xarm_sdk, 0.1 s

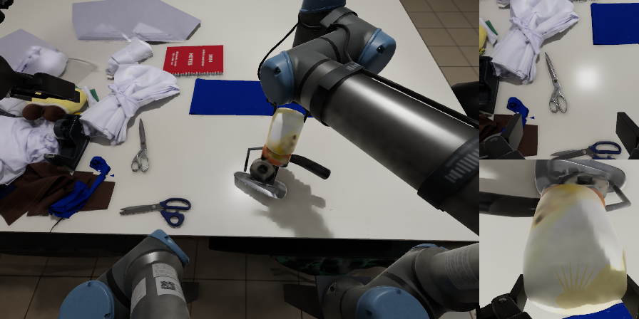R 495 -141 241, -8 3 -100, 32 95 0, 84. L 375 362 444, 51 2 -86, -1 -100 -3, 87. Camera 68 -7 765, 47 2 -88, 2 -100 -1
right.set_servo_cartesian([494.9, -141.1, 240.8, 179.9, -5.0, 161.6])
right.set_gripper_position(813)
left.set_servo_cartesian([374.6, 361.7, 443.6, -178.3, -30.4, -1.4])
left.set_gripper_position(846)

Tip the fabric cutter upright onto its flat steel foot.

right.set_servo_cartesian([472.7, -133.3, 249.7, 179.8, -3.4, 161.6])
right.set_gripper_position(421)
